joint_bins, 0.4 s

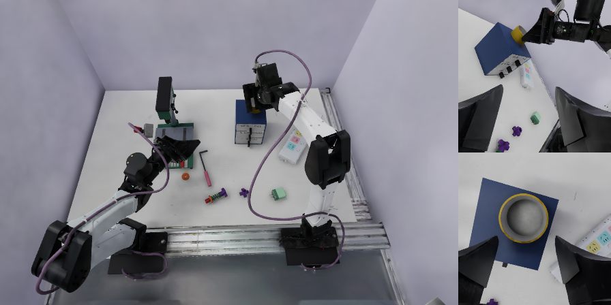R joints 20 109 100 -38 5 5, 474 -148 200, 67 14 -73, 22 -98 1, 80. L joints -23 57 17 45 16 -51, 278 105 245, 77 -63 10, -46 -45 76, 76. Camera -184 -2 954, 51 -2 -86, -3 -100 1

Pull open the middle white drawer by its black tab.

139 84 68 153 145 136 206 128 128 128 128 128 128 224
